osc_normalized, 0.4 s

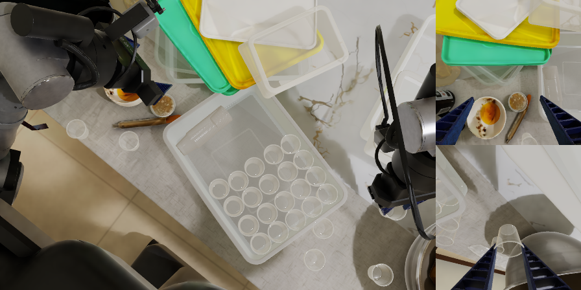R 408 -199 109, -16 -25 -96, 77 -64 4, 39. L 340 326 166, 55 -13 -82, -25 -97 -2, 103. Camera 173 41 821, 18 14 -97, 61 -80 0

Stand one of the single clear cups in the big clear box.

[-0.078, 0.244, 0.013, 0.004, -0.006, -0.461, 0.30, 0.000, 0.000, 0.000, 0.000, 0.000, 0.000, -1.00]
